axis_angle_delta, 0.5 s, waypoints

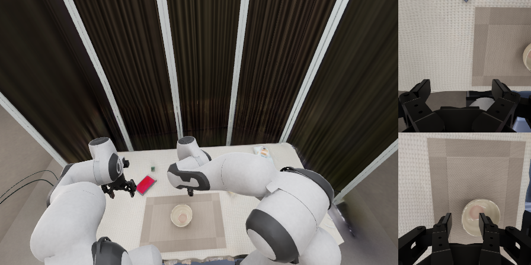R 351 26 202, -16 1 -99, -99 2 16, 40. L 316 349 259, -19 1 -98, -1 -100 -1, 85. Camera -109 -19 1086, 70 -2 -71, -6 -100 -4

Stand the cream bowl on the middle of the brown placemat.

right position: 0.1 -0.1 -0.1; rotation: 0.15 0.63 0.76 0.7; gripper: 4.0
left gripper: 8.5
